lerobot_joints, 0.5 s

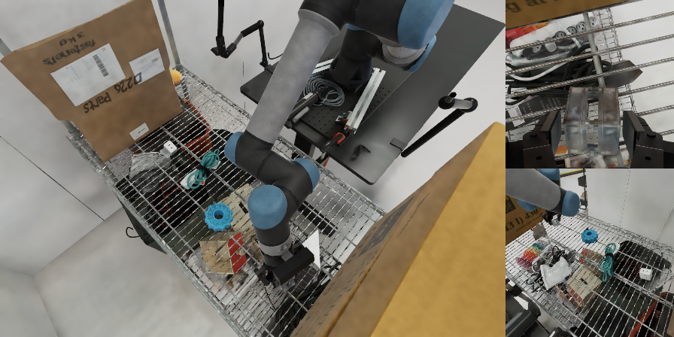R joints -176 -38 82 -140 -71 -70, 729 263 27, 9 33 -94, 97 -26 0, 46. Camera 887 294 781, -40 -35 -85, -66 75 0
{"j1.pos": -176.2, "j2.pos": -38.3, "j3.pos": 81.7, "j4.pos": -139.7, "j5.pos": -70.9, "j6.pos": -70.1, "grip.pos": 54}

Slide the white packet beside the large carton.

{"j1.pos": -177.1, "j2.pos": -42.4, "j3.pos": 83.0, "j4.pos": -136.9, "j5.pos": -71.2, "j6.pos": -71.0, "grip.pos": 70}
